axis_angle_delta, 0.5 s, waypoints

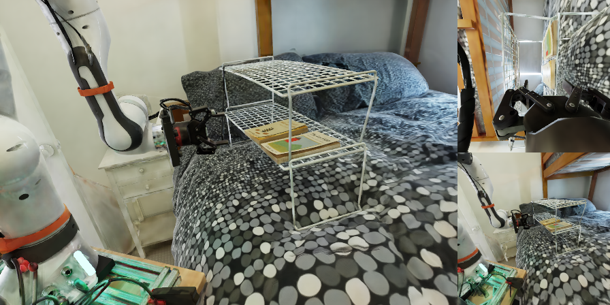R 444 -254 210, 43 -90 -2, 0 2 -100, 88. Camera -215 -561 475, 82 39 -43, 37 -92 -13

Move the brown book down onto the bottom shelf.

done
